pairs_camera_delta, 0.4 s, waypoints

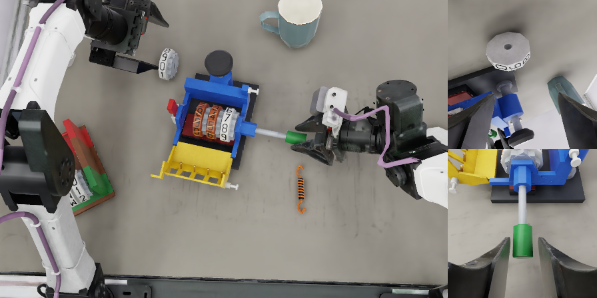R 137 -21 846, -88 -10 45, 25 -93 28, 35. L -132 -200 894, 33 2 94, 24 -97 -6, 78. Camera 891, -7 -31 -95

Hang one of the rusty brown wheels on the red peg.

R: position x=+0 y=+0 z=+0 rotation rx=+0.3 ry=-0.3 rz=-0.5 grip=+1 | L: position x=+16 y=+36 z=-81 rotation rx=-1.7 ry=-0.1 rz=-0.1 grip=-1
